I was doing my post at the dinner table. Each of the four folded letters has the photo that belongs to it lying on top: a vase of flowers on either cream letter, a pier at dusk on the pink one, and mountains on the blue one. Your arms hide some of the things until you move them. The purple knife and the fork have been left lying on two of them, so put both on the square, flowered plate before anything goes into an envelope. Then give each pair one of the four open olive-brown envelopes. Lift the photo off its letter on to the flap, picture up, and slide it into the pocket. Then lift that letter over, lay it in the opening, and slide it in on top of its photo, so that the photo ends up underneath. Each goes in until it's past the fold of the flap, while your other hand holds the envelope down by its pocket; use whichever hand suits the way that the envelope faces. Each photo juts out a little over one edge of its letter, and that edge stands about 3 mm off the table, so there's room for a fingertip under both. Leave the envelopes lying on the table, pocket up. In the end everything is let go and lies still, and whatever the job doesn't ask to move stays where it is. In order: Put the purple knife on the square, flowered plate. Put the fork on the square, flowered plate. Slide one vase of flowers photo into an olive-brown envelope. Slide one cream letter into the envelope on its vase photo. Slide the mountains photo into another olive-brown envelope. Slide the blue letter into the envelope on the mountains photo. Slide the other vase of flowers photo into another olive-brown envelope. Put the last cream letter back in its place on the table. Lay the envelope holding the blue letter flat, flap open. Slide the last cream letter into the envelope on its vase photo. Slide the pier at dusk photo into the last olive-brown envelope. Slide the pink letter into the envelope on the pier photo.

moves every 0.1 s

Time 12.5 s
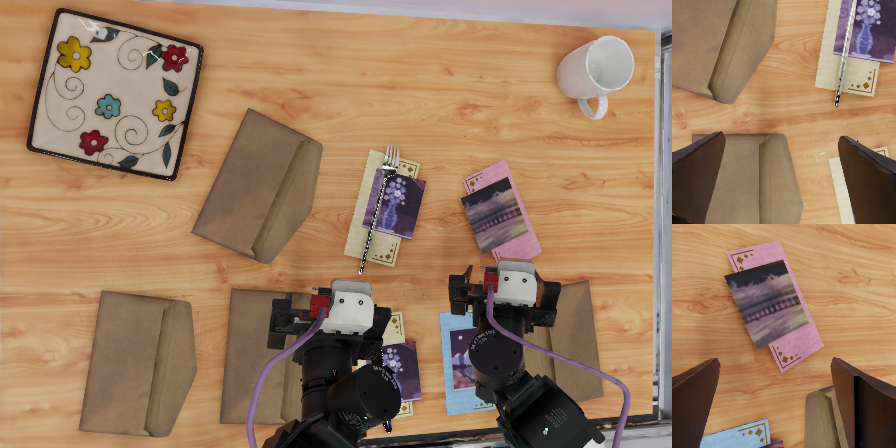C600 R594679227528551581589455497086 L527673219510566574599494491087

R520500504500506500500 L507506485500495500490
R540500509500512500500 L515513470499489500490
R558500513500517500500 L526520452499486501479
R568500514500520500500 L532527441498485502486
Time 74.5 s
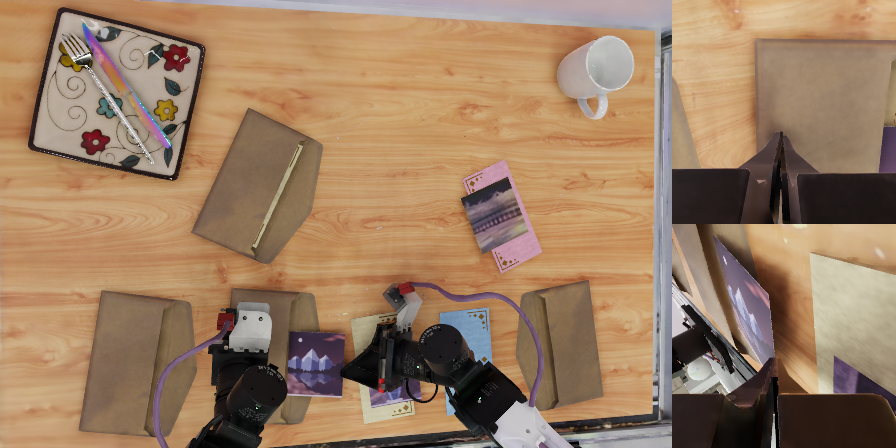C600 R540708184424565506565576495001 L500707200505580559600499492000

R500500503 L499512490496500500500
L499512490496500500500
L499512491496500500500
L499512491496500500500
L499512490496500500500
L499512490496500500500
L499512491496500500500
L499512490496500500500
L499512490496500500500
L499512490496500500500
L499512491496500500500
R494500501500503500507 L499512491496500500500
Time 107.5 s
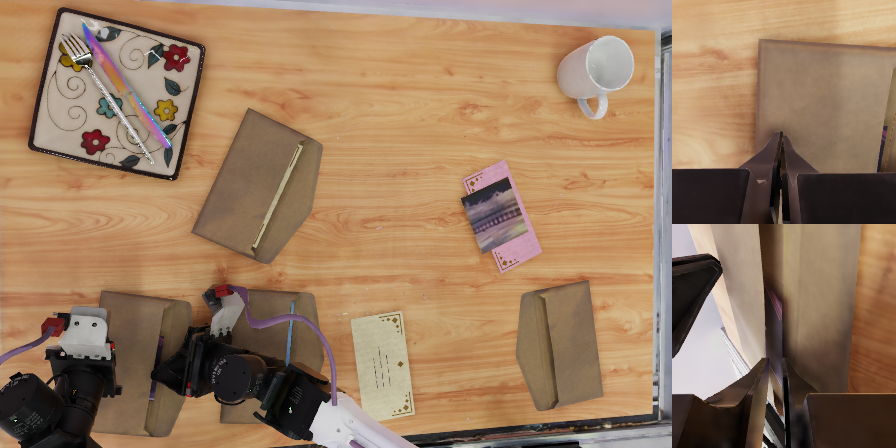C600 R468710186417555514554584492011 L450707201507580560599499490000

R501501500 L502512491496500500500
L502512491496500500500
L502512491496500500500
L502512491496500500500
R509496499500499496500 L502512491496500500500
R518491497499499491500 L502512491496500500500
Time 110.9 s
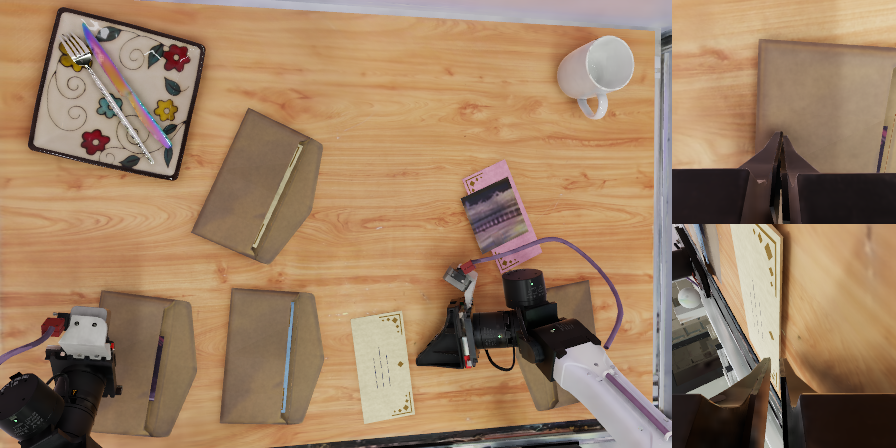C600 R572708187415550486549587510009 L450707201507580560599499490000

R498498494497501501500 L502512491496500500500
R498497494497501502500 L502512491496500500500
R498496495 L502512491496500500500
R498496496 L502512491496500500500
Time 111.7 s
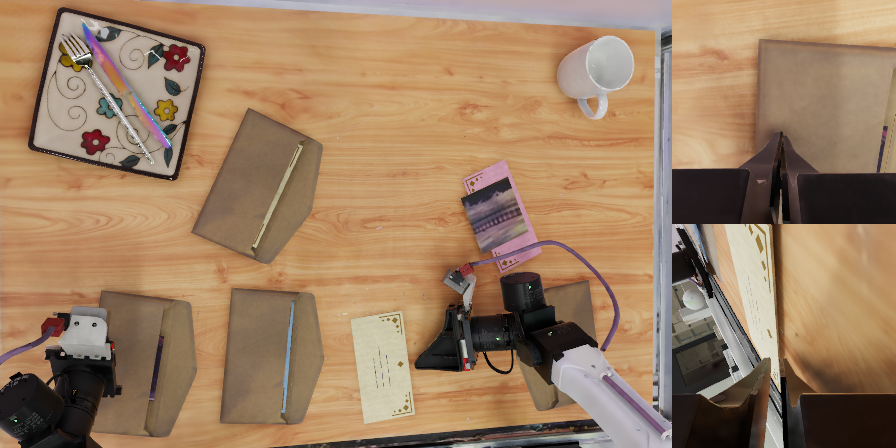C600 R571708185414550485549587506009 L450707201507580560599499490000

R499496500 L502512491496500500500
R500497500 L502512491496500500500
L502512491496500499500
L502512491496500500500
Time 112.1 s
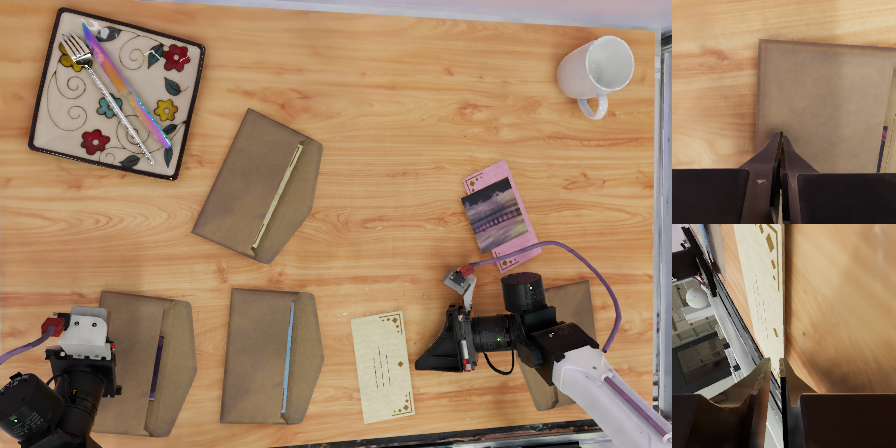C600 R571707185414548485548588507009 L450707201507580560599499490000

L502512491496500500500
L502512491496500500500
L502512491496500500500
R500506501502500499500 L502512491496500500500
R499511502 L502512491496500500500
R499515504503501499500 L502512491496500500500
R498519505502502498500 L502512491496500500500
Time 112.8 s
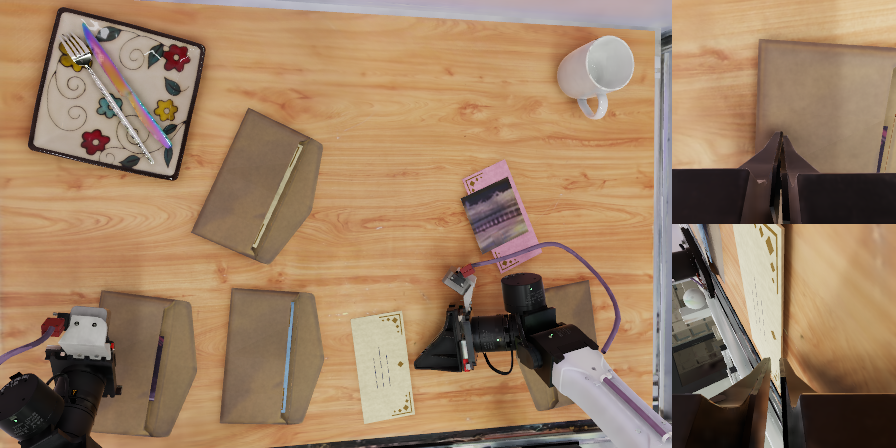C600 R571708186413548487547588509009 L450707201507580560599499490000

R488518502 L502512491496500500500
R477516498497502498500 L502512491496500500500
R477513496497501497491 L502512491496500500500
R482511498497501496491 L502512491496500499500
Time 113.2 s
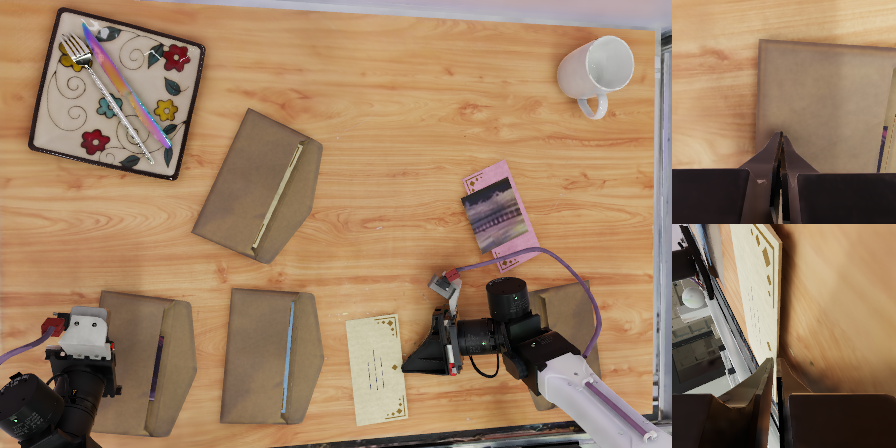C600 R565710183413547485546588510003 L450707201507580560599499490000

R490505502498502496495 L502512491496500500500
R493500503498503496500 L502512491496500500500
R496500504499503496500 L502512491496500500500
R497501504500502496500 L502512491496500499500
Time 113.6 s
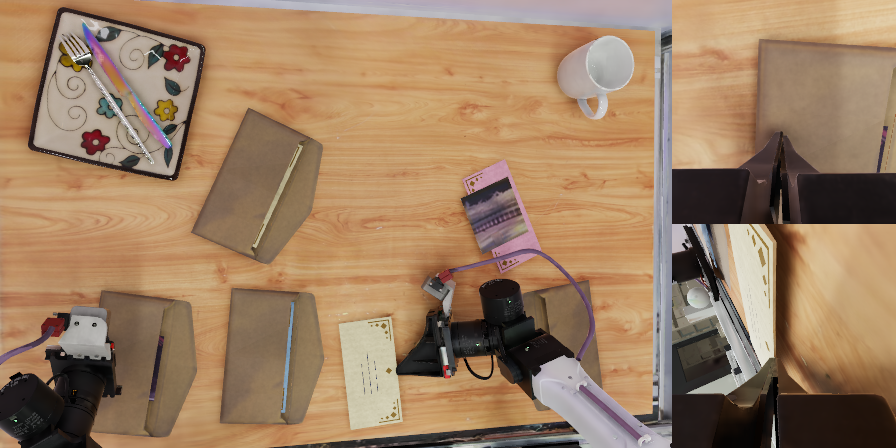C600 R563709183413546484546589508001 L450707201507580560599499490000

R498492506504502497500 L502512491496500500500
R498484507506501499500 L502512491496500500500
R502468507502503500500 L502512491496500500500
R506458505496504500500 L502512491496500500500
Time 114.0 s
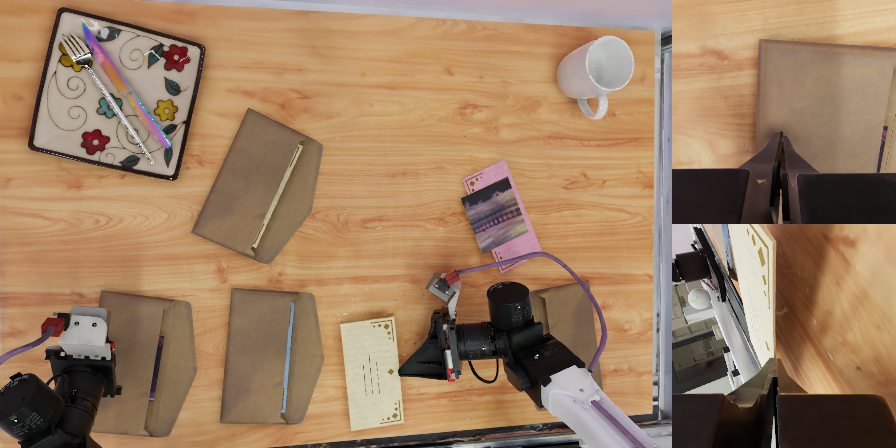C600 R563702183412545487544589512001 L450707201507580560599499490000

R488459508493508498500 L502512491496500500500
R466461514493512498500 L502512491496500500500
R443474514495514496500 L502512491496500500500
R427487514498516494500 L502512491496500500500
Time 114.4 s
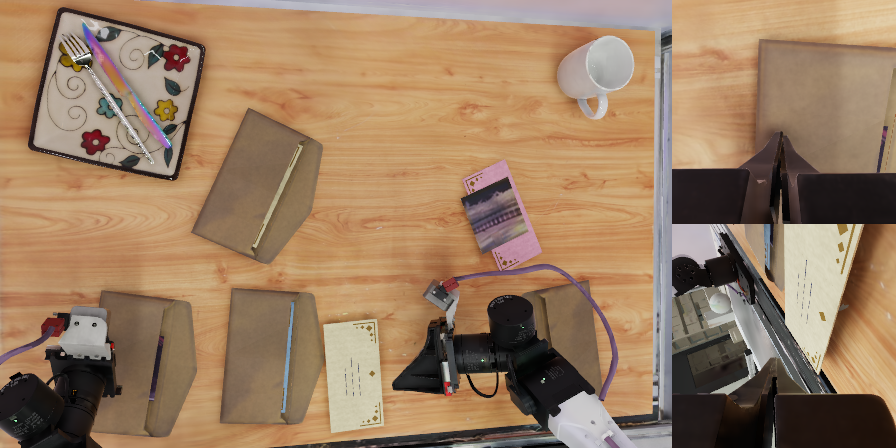C600 R554693181412546487546589505000 L450707201507580560599499490000

R422495518500518492500 L502512491496500499500
R420498523502520492500 L502512491496500500500
R419500528503521492500 L502512491496500500500
R420504527503521492500 L502512491496500500500
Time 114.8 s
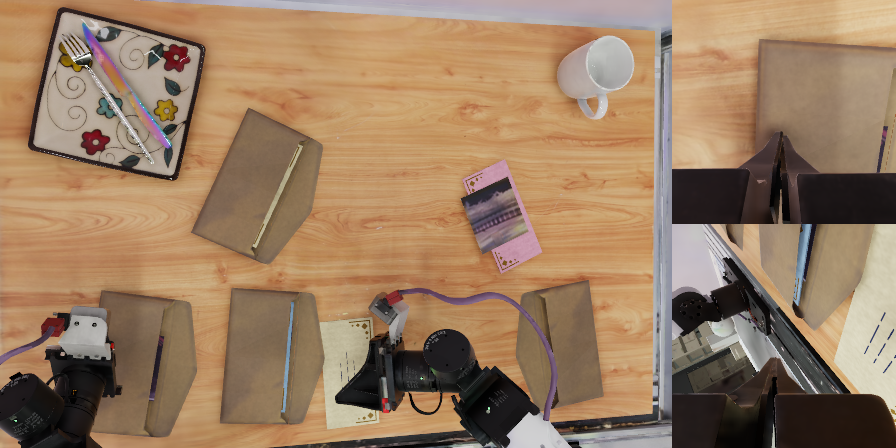C600 R532692179415553492553585501000 L450707201507580560599499490000

R420504525503521492500 L502512491496500500500
R420503524503521492500 L502512491496500499500
R421504523504519494500 L502512491496500499500
R425507521504518495500 L502512491496500500500
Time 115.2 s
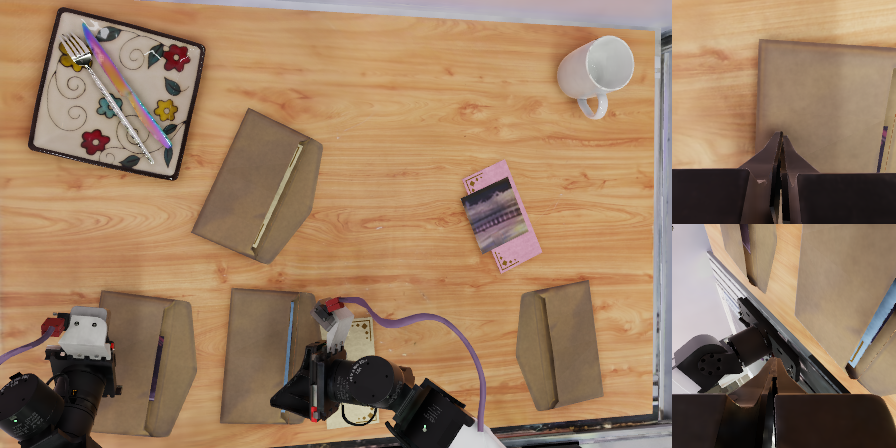C600 R508692179418557501557582498000 L450707201507580560599499490000

R441518520503515496500 L502512491496500500500
R454527520502512497500 L502512491496500500500
R468534520502510497500 L502512491496500500500
R473535520502509498500 L502512491496500499500
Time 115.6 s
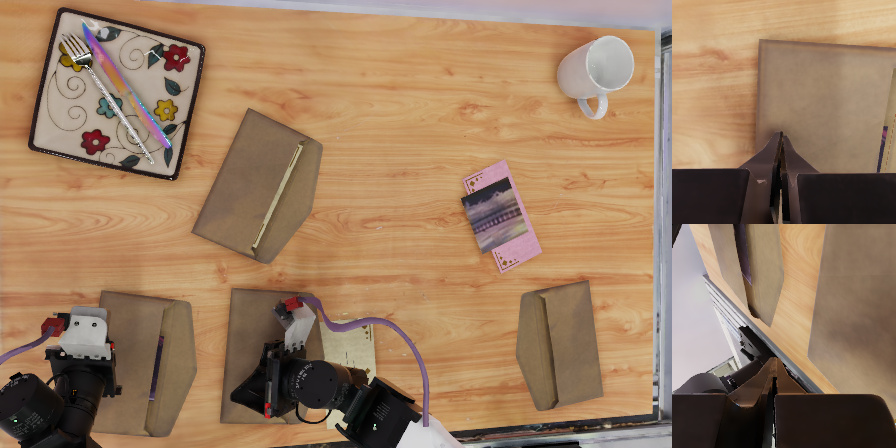C600 R496700180421561503561579494000 L450707201507580560599499490000

R475523518504508500500 L502512491496500500500
R475511516505507502500 L502512491496500500500
R478500516505506503500 L502512491496500500500
R481495516505506504500 L502512491496500499500
